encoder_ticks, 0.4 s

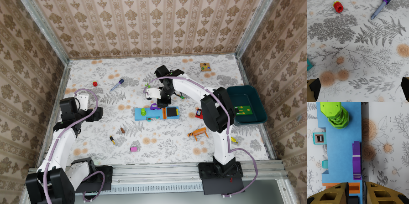R joints 30 118 93 -54 -16 -57, 340 -33 82, 0 32 -95, 100 1 0, 19. L joints 6 59 32 -18 11 11, 296 319 125, 71 -8 -70, -10 -99 1, 93. Camera -138 -9 939, 49 1 -87, -3 -100 -2
2395,3388,3102,1432,1863,1403,19,2119,2715,2408,1840,2176,2168,93

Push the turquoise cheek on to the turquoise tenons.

2395,3388,3102,1432,1863,1403,19,2200,2805,2411,1935,2103,2098,93
